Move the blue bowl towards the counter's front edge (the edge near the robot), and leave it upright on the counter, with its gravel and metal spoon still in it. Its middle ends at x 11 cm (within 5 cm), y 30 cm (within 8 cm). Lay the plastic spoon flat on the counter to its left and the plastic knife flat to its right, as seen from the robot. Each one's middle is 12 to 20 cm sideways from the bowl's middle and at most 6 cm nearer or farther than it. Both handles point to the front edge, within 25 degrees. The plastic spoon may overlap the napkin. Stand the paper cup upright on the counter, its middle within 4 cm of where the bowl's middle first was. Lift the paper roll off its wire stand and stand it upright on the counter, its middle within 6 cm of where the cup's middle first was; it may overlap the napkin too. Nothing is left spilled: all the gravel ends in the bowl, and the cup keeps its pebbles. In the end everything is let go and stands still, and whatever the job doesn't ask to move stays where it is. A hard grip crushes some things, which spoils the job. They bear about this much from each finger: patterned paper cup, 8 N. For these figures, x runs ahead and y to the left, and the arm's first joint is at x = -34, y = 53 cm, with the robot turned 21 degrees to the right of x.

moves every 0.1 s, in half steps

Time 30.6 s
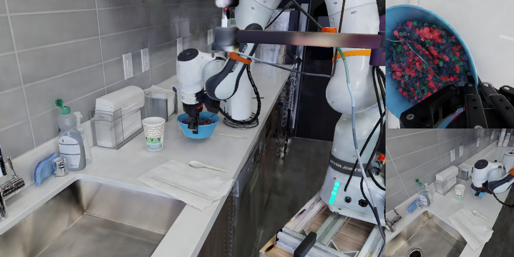C522 R503621551507592539485539409003e578484490

R493506500
R492506502
R493506503
R493506503
R493506503
R493506503
R493504503
R492504504
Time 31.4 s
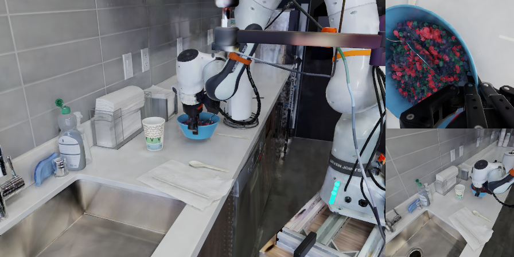C522 R503622551507592539485539409003e578484491

R492502504
R495502504
hold
hold
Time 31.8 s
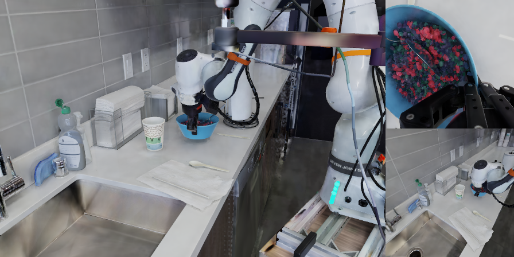C522 R502622551507592538485539409003e577484491

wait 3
R513498485
R524498468
R545500441
R563496419
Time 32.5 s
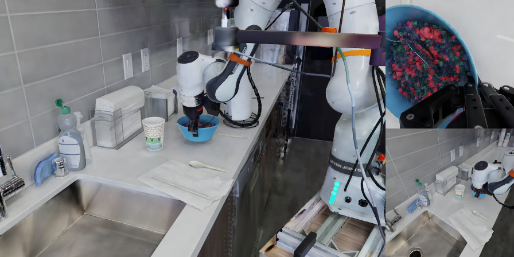C522 R504624548507593537484538409003e578484490

R578488401504502501497
R585480394
R590476390506502502497
R590474390506502502497
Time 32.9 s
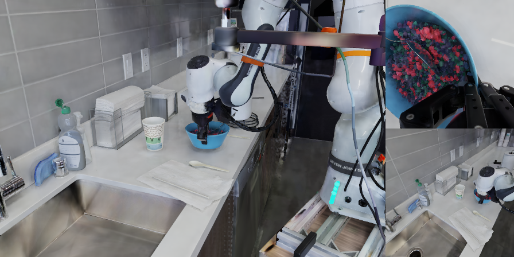C522 R512625534508593536483537409003e581480484

R585476398506502502497
R578478408506502502497
R560494434506502502497
R545508456506500502497
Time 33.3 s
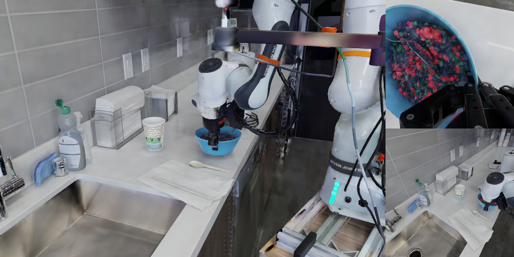C522 R521626521508593536482537409003e586476477

R530516477506500502497
R520518489
R511512495
R508510496
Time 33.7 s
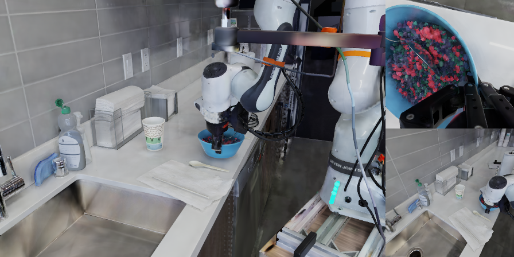C522 R523627520508592538482539410003e586476477

R508508496
R508508496
R508508496
R508508496
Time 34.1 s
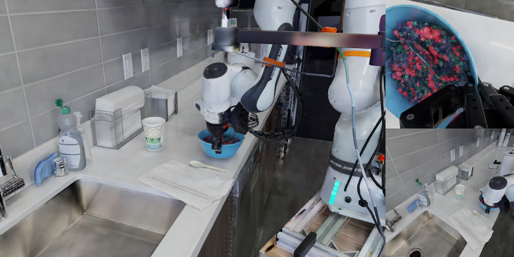C522 R523627520508592539482539410003e586476477

R508506496
R508506496
R506506495
R506504495
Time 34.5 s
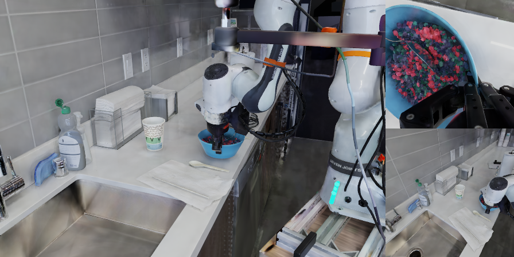C522 R523628520507592539482540410003e586476477

R506504495
R505504496
R505504496
R504502498
R504502498
R504502498
R504502498
R504502498
R504502498
R504502498
R504502498
R504502498
R504502498
R504502498498500499521
R504502498498500499521
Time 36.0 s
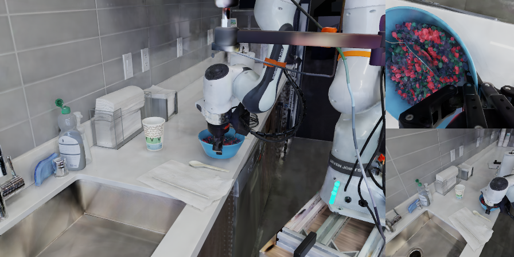C522 R524628519508592539482539410010e586476477

R502502497500500500519
R492496502500500500510
R485466494
R483440483
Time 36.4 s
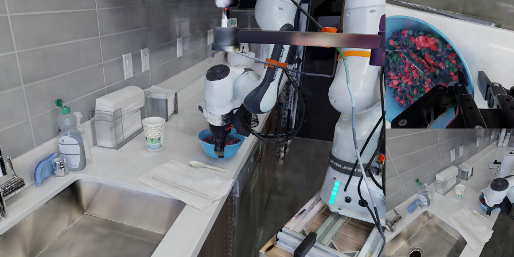C522 R525628518509592537480538410025e587475476

R467396470504502508500
R460360460508506513500
R443366473515518527500
R432386489520530541500
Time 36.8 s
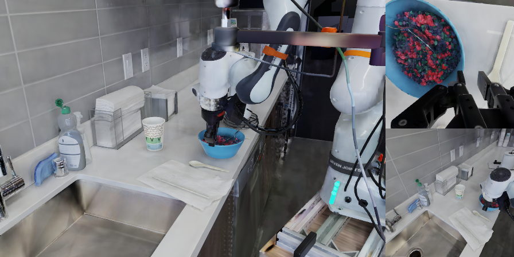C522 R516613514501592538470537412025e594472466

R422418507522540549500
R412444515520546555500
R397464526521546558540
R381472535518548561540
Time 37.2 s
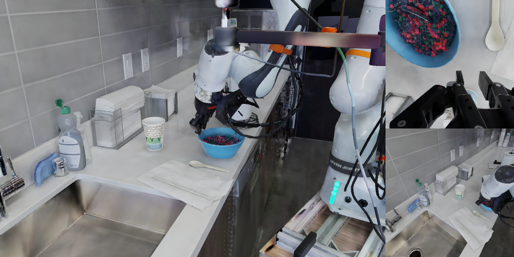C522 R505603515486585550441534427032e597471462

R364490545517548563540
R350506552515548563540
R341522561516548562540
R335534566515548559535
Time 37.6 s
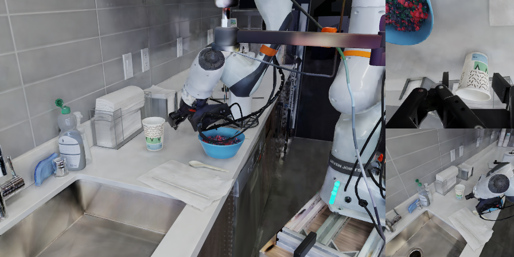C522 R488601522475574563417517447066e588474470

R350536555512540550527
R368536543510532541518
R406526527508518527510
R436516519506510516500
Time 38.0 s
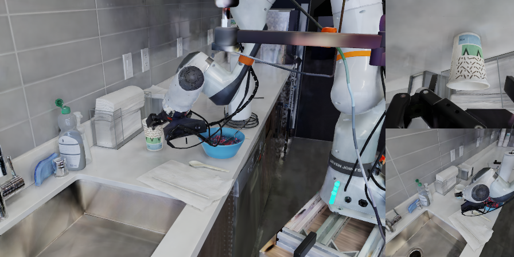C522 R474606527473566570408502461089e576481479

R459506510504502508500
R472496510504500505500
R475494507505498503500
R478494507505498503500
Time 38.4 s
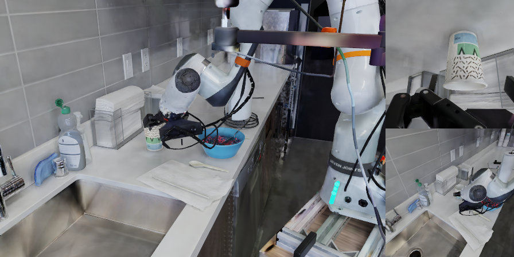C522 R472606528472566570407500462089e574482480

R482498505
R487502501
R493504500
R496504499
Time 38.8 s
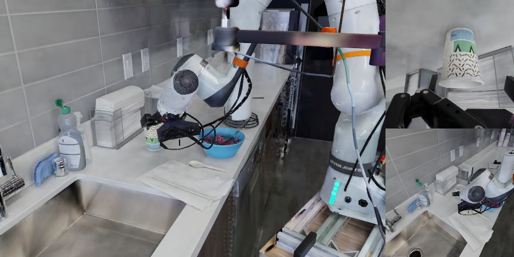C522 R470606529471564571408500462089e573483481

R500500500
hold
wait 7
R496510517
R490524532
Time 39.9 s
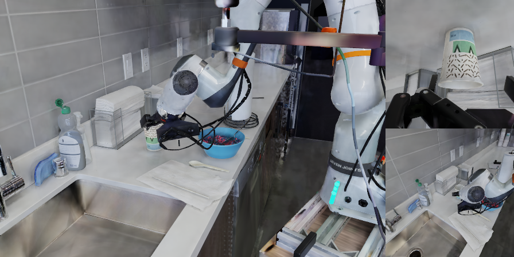C522 R469606529471564571408500462089e572483482

R481540552
R475560568
R468574575
R464582577
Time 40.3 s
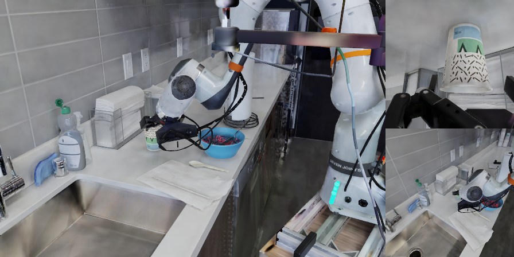C522 R467611538471563572408501462089e569487486

R462578569
R465574561
R468560546
R473550535
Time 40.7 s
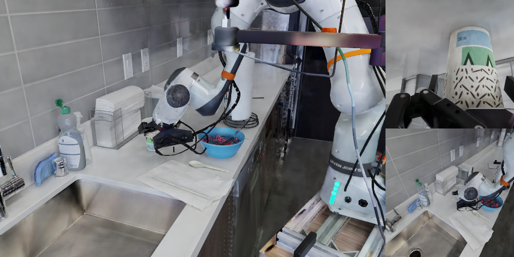C522 R464619546472563572407502463089e564494493

R480534522
R486524513
R490518508
R494514505
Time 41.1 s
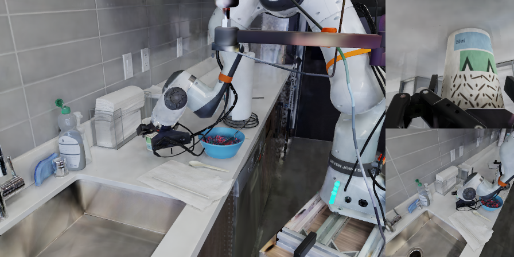C522 R462621548472563572407501463089e562496494

R495514504
R495514504
R498514503496500499490
R498512503497500501490
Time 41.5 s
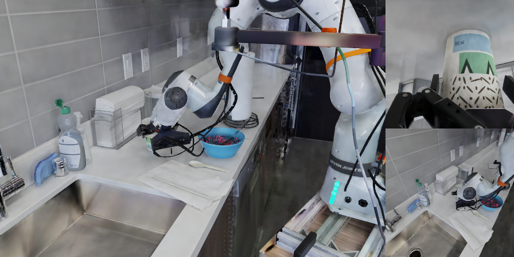C522 R462622548471564571407500462082e562497495

R499508502497500501493
hold
hold
R500496500
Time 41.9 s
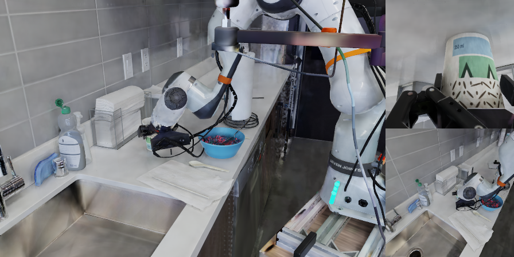C522 R462623548471565571407500462079e562498495

R501472498
R501448498
R503426499
R507410497
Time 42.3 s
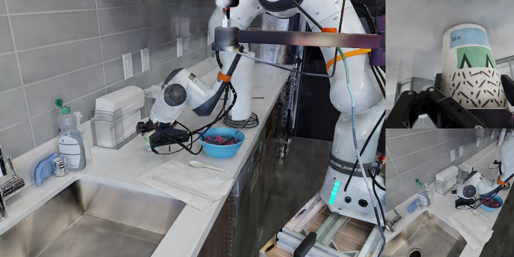C522 R460619549470564570407498462079e562496495

R513426495
R517448493
R524472490502502494500
R525486488500502493500
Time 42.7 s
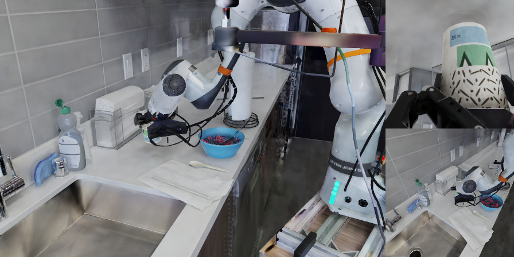C522 R459612550469563571408497462079e565493493

R525490488500502493500
R522488489500502493500
R519486494502502494500
R514486497
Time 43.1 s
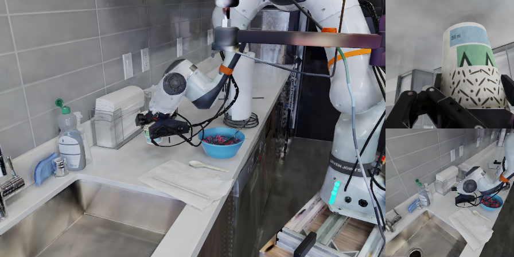C522 R461612548471565570407499462079e566492492

R512488501
R506494502
hold
hold
